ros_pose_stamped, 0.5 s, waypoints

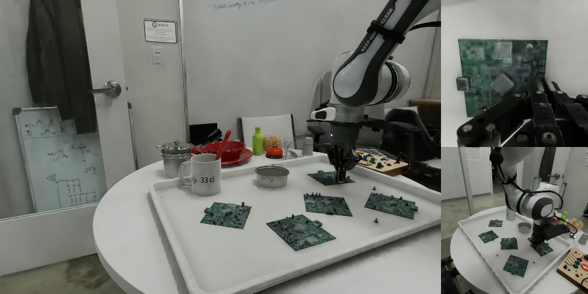R 573 -148 24, -1 0 -100, -96 28 1, 1. Camera 129 497 305, 84 -47 -25, -49 -87 -2
pose: {position: {x: 0.5733, y: -0.1477, z: 0.0243}, orientation: {x: 0.600, y: -0.800, z: -0.001, w: 0.005}}
gripper: {position: 0.0014}

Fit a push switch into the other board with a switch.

pose: {position: {x: 0.5626, y: -0.1489, z: 0.0608}, orientation: {x: 0.609, y: -0.793, z: -0.001, w: 0.004}}
gripper: {position: 0.0167}
